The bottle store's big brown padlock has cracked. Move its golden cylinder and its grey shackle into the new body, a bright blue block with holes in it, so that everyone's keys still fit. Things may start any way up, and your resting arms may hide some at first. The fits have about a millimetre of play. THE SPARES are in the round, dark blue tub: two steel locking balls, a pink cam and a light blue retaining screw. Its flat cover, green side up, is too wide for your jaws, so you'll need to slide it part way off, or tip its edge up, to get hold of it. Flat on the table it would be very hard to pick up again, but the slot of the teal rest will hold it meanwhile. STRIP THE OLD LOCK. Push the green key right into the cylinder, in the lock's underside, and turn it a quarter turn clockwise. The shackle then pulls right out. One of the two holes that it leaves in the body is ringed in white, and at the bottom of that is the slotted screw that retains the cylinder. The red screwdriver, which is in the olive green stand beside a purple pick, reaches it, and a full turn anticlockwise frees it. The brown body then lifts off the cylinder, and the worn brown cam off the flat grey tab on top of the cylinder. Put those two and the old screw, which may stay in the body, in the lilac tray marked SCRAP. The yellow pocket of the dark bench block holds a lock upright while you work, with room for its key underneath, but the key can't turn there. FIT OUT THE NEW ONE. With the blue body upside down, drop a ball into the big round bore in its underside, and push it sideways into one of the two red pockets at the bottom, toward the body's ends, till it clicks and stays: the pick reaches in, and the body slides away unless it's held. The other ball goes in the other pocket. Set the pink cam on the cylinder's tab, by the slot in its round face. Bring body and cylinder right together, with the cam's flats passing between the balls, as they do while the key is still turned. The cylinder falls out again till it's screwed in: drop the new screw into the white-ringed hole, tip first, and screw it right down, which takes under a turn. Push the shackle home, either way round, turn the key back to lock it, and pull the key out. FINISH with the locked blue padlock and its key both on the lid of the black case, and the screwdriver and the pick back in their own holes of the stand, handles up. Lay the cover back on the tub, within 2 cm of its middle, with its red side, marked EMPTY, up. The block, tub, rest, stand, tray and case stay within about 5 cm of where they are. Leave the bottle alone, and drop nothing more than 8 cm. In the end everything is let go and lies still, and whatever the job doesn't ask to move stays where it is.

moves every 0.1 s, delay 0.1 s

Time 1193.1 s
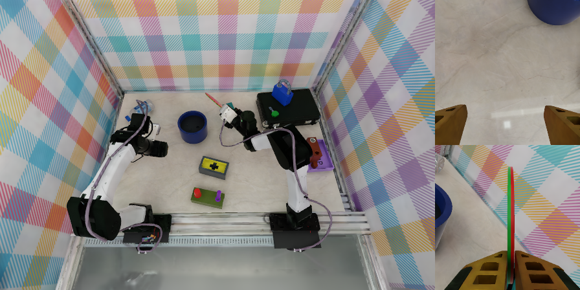C560 R499705418441511580559439553005 L432704362506593537599498488069

R480495478524483485496
R481495478524483485496
R481495477524483485496
R481497477523483485496
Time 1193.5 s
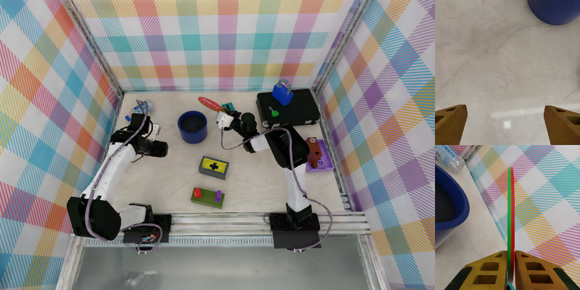C560 R494706414430506571541421546005 L432704362506593537599498488069

R482498477524483486496
R482498477524483486496
R482498477524483487496
R482497478525483488496
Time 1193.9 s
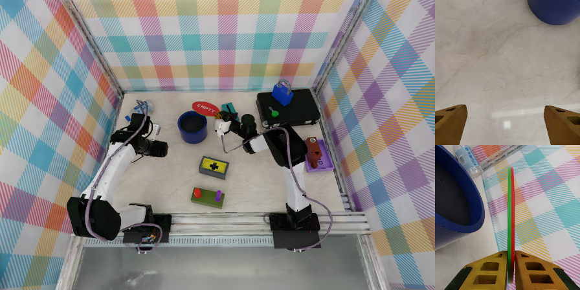C560 R490708409421504561522409535005 L432704362506593537599498488069

R482496479525483489496
R482496479526482489496
R482495480526482490496
R483495481527482491496
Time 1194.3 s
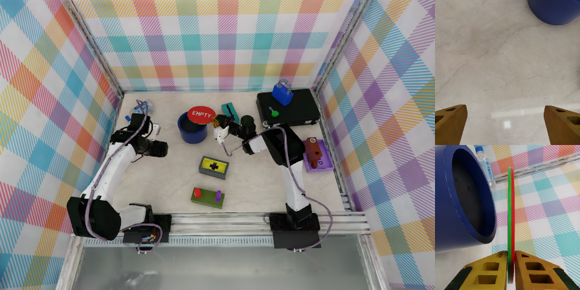C560 R486711404412503548507402518005 L432704362506593537599498488069

R487495485520486494496
R492499488514491496496
R495501492509494498496
R496502494507496500496
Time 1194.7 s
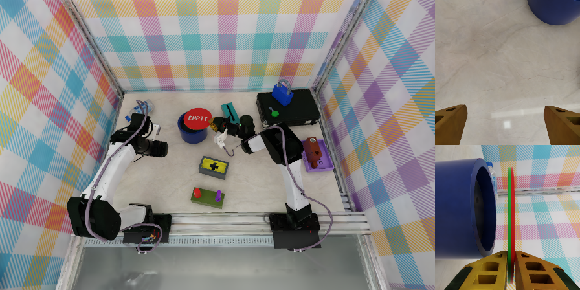C560 R484712401408502539500400504005 L432704362506593537599498488069

R496504496505497500496
R497503496505497501496
R497501497505497501496
R497500497505497501496
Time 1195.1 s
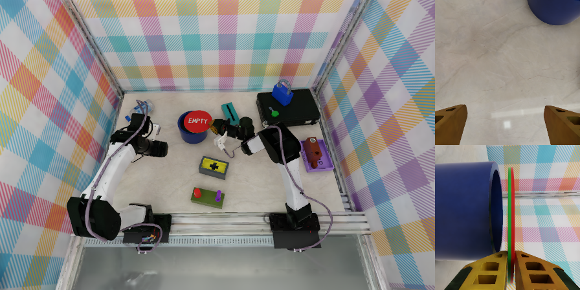C560 R484716400407502538499400502005 L432704362506593537599498488069

R497496498504498501496
R497493498504498501496
R497492498504498502496
R497492498503498502496
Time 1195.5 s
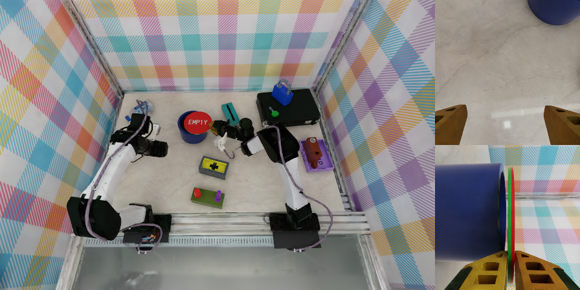C560 R484717400407502537498400501005 L432704362506593537599498488069

R498492498503498501496
R498493498
R498493498
R498494499
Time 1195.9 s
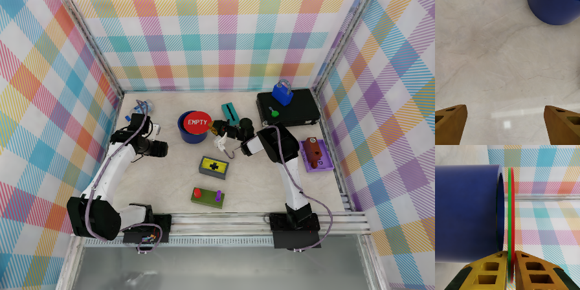C560 R483717400407501536499400500005 L432704362506593537599498488069

R499495499
R499496500
R499497500
R499497500
R500498500
R500498500
R500498500
R500498500
R500498500
R500498500
R500498500
R500498500
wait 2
R498501501500501501496
R496503502
R495505503500502501496
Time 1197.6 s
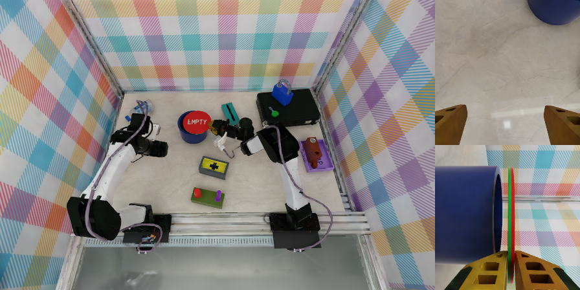C560 R483716399406500535499400498005 L432704363506593537599498488069

R497509504
R500516504498503500496
R501520505497503499496
R502521505497503499496
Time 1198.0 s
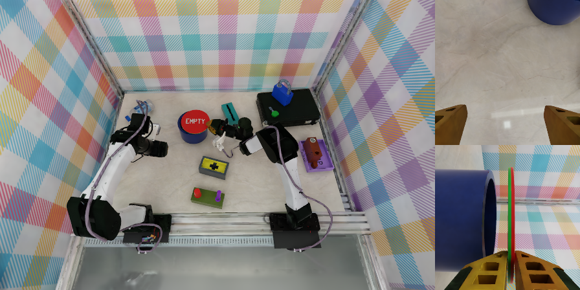C560 R481715399406498534501400496005 L432704363506593537599498488069

R502519505497503499496
R502517504497503499496
R502516505497503499495
R502517505497503499495
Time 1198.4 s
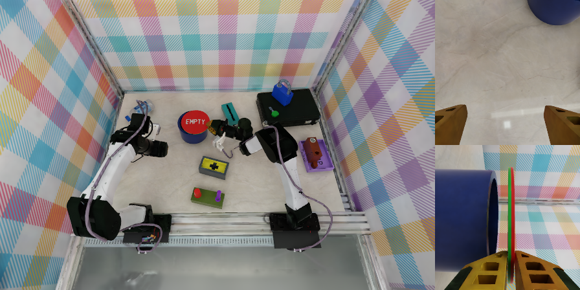C560 R481716399406498534501400496005 L432704363506593537599498488069

R502515504497503499496
R502510503498502499496
R501503502
hold
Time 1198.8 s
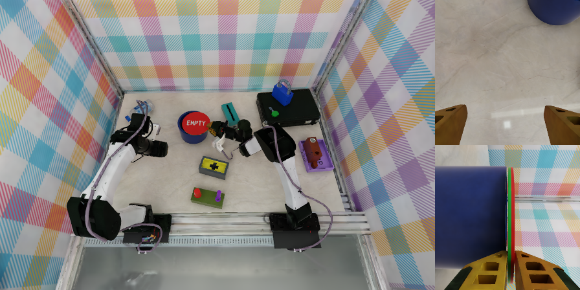C560 R482719400407500536499400498005 L432704363506593537599498488069

hold
hold
hold
R501500500499500500540
R501500500499500500540
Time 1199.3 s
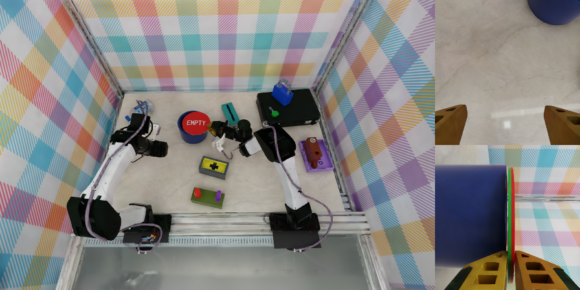C560 R482719400407500537499400498017 L432704363506593537599498488069

R500500500499500500528
hold
hold
hold
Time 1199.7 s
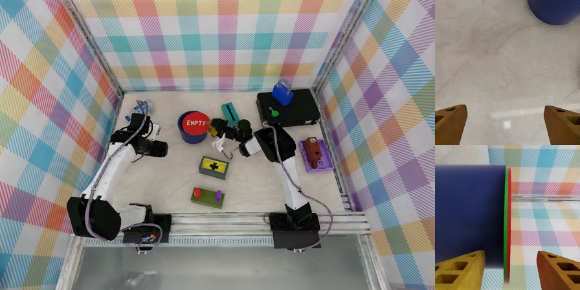C560 R482719400407500537500400498045 L432704363506593537599498488069

hold
R511501496
R520501493
R525501489
R522498491
R519490492499501497500
R515484492499502494500
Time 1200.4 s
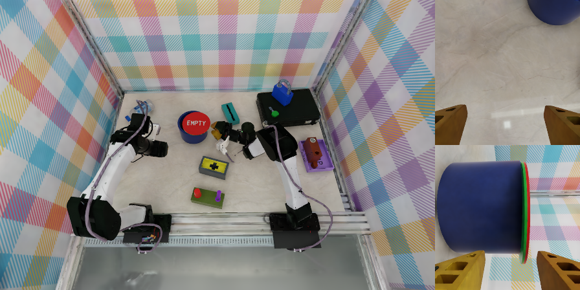C560 R488724399408503539498400502045 L432704363506593537599498488069

R515484492497503491500
R514492496494506486500
R514504498489509481500
R512515498485511477500
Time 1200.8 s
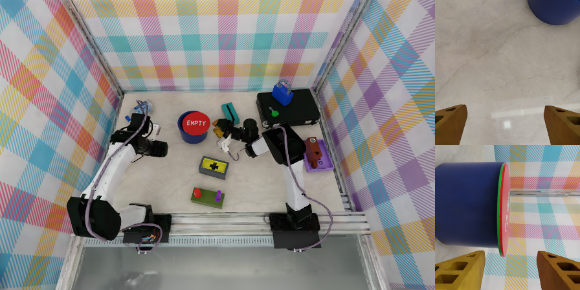C560 R490716398410511543490401504045 L432704363506593537599498488069

R510520496483512475500
R509523494483511474500
R506520493483510474500
R508512495485510474500
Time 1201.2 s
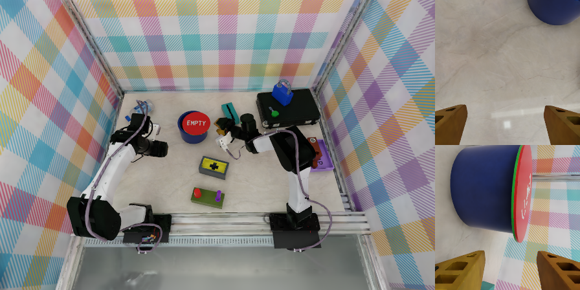C560 R492721399421536550471407521045 L432704363506593537599498488069

R511507495486511474500
R513504493488510476500
R513504491489508479500
R513504490491505485500
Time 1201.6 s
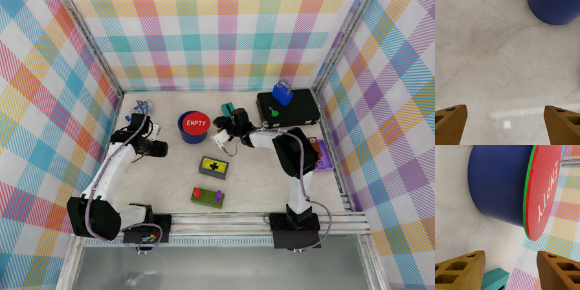C560 R493722400436556553456417535045 L432704363506593537599498488069

R511502490494502490500
R508498491497500494500
R504493492499499496500
R501489494
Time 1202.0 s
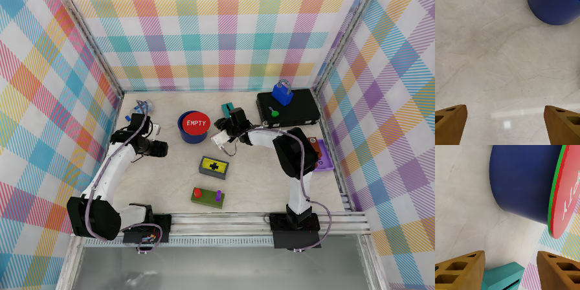C560 R496725399443564551451423542045 L432704363506593537599498488069

R500487494
R499487496
R498491497
R498497498
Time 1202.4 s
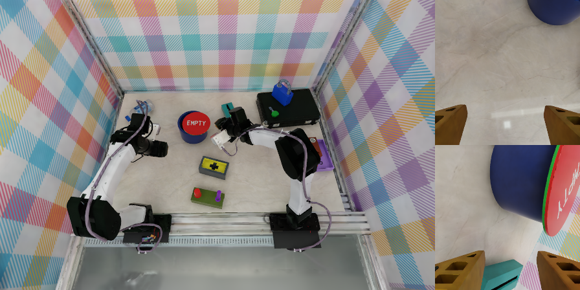C560 R496722398443564551450423540045 L432704363506593537599498488069

R499502498
R500502499
hold
hold
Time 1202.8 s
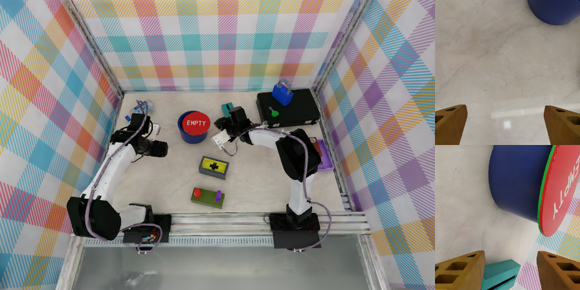C560 R496722398443565551449424540045 L432704363506593537599498488069

hold
R500501500500500501460
R500501500500500501460
R500501500500500501476
hold
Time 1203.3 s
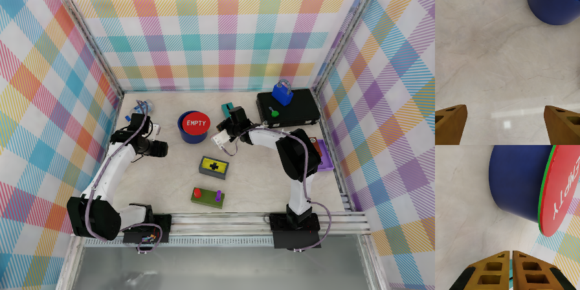C560 R496722398443565551449424540000 L432704363506593537599498488069

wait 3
R490501498
R481501497
R474501496
R472501499
R480504504
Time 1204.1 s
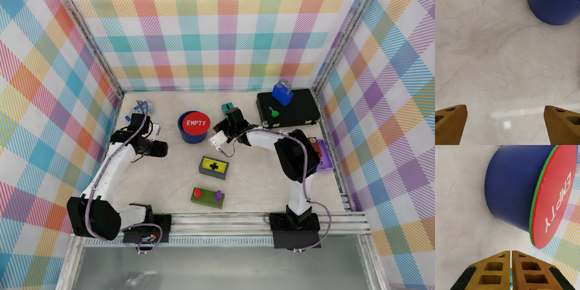C560 R489720395440563549449422537000 L432704363506593537599498488069

R488509508499504498500
R492512511499504498500
R492512512499504498500
R492512510498503498500
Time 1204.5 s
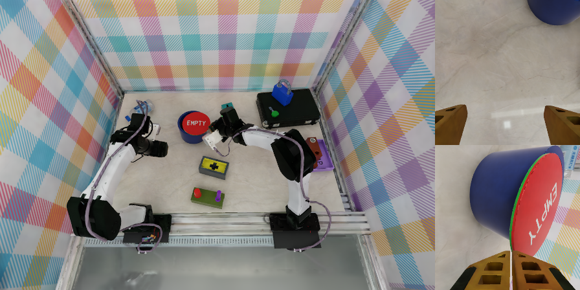C560 R485719397440562551450422537000 L432704363506593537599498488069

R492512508498503497500
R492512507498503497500
R493515506497503497500
R494517505496503496500
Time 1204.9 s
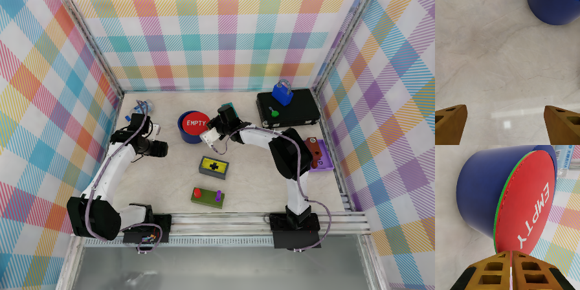C560 R482717399439560552451420536000 L432704363506593537599498488069

R497518504496503496500
R499518502496502496500
R501518501496502496500
R501518501496502496500
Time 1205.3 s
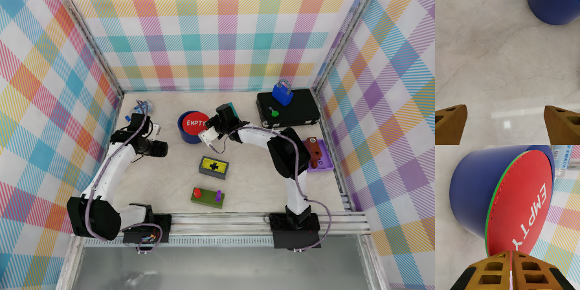C560 R481718399439560552451420536000 L432704363506593537599498488069

R501518501496502496500
R501518501496502496500
R501516500496502496500
R502513499497502497500
R503513497497501497500
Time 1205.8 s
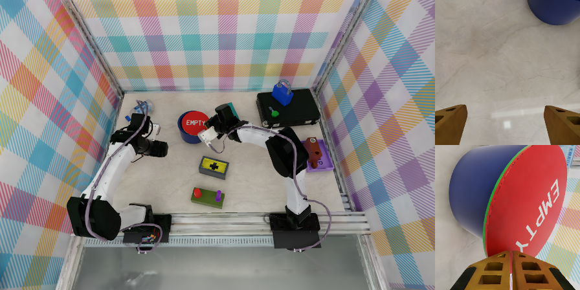C560 R481719401441561552451421537000 L432704363506593537599498488069

R503513496497501497500
R502512496497501497500
R503512496497500498500
R503512496497500498500
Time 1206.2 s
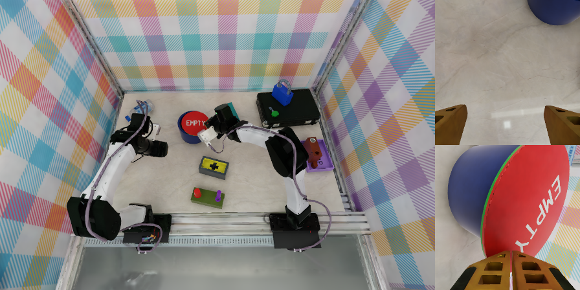C560 R481719401441562553451421538000 L432704363506593537599498488069

R502511496498500498500
R503511496498500498500
R502511496498500498500
R502511496498500498500
R502511496498500498500
R502511496498500498500
R502511496498500498500
R502511496497499498500
R502507497497499498500
R502502497498500498500
R501498499
R501494499
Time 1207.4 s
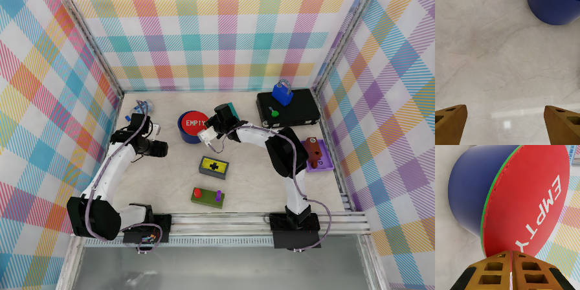C560 R481719401442562553451422538000 L432704363506593537599498488069

R500490500
R500486500
R504486495
R508485489
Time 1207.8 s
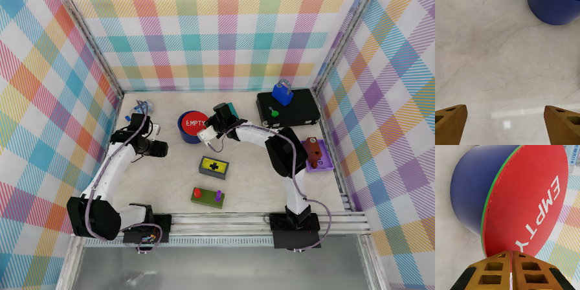C560 R481719401443564551449424540000 L432704363506593537599498488069

R512485483
R516486476
R516487476
R512483480503499503500
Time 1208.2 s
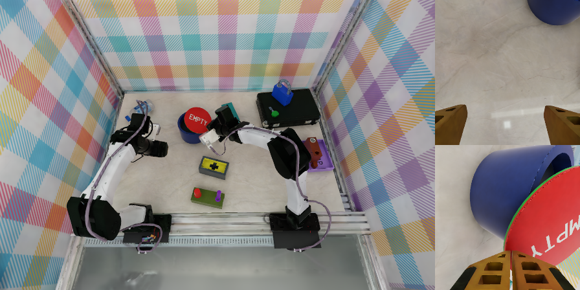C560 R486725393447570547445429544000 L432704363506593537599498488069

R504473493507499506500
R497464503510499509500
R493460509512500511500
R492458511513500511500
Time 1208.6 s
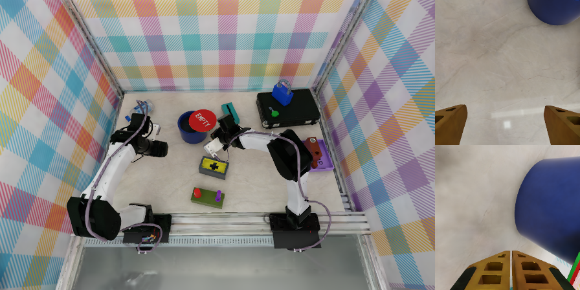C560 R490731388450575543442434548000 L432704363506593537599498488069

R490458512513499511500
R489459513513499511500
R489461513513499511500
R490465512512499511500
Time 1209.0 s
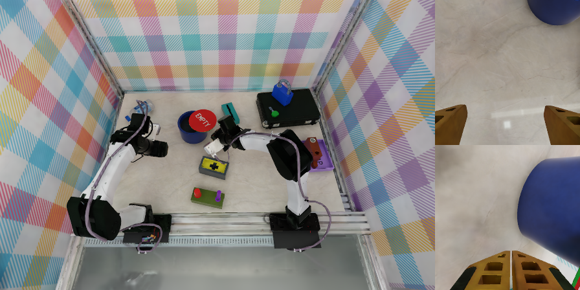C560 R490732388449574544443433547000 L432704363506593537599498488069

R490468512512499510500
R490467512511499510500
R490466513511499510500
R490466512511499510500
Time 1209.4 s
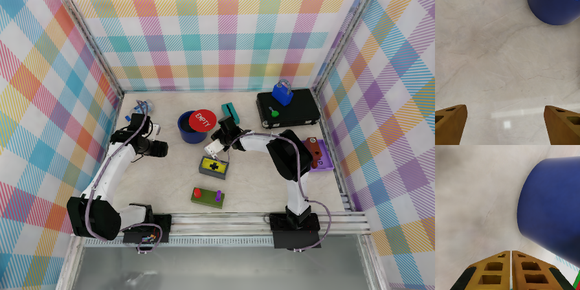C560 R489732389449573545444432546000 L432704363506593537599498488069

R491467512510499510500
R491467511510499509500
R491467511510499509500
R492469510509499509500
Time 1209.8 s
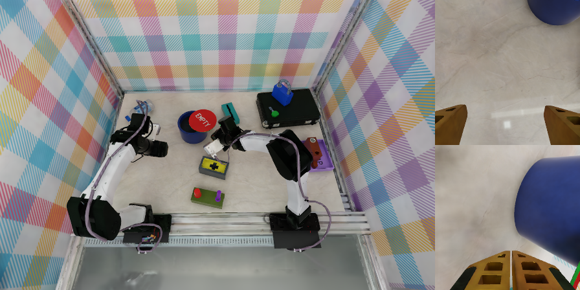C560 R489731389448572546444430545000 L432704363506593537599498488069

R493470509508499508500
R494473507507499507500
R494478504505499505500
R496487502503499503500
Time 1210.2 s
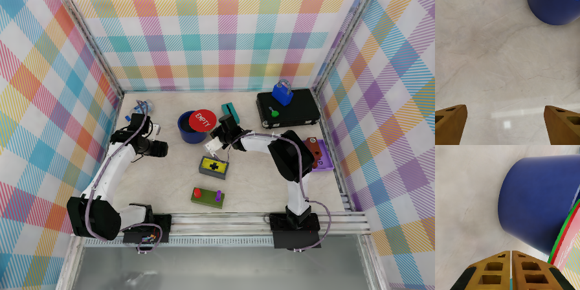C560 R487725391443565551449424540000 L432704363506593537599498488069

R499498500
R500502499
R500503499
R501503499
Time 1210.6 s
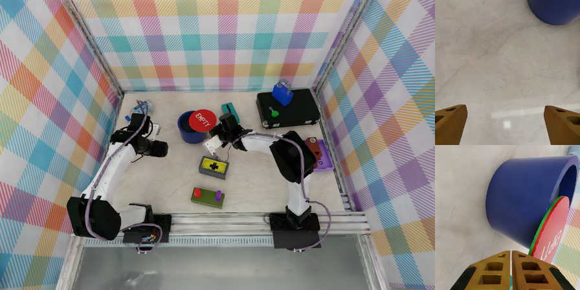C560 R486724391442564551450423539000 L432704363506593537599498488069

R501503500
R501503499
R500503499
R501503499
R501503500
R501503500
R510503501497504501500
R519504502496508503500
R527503508494511505500
R531497517495513508500
R528489528497514509500
R524488530497513510500
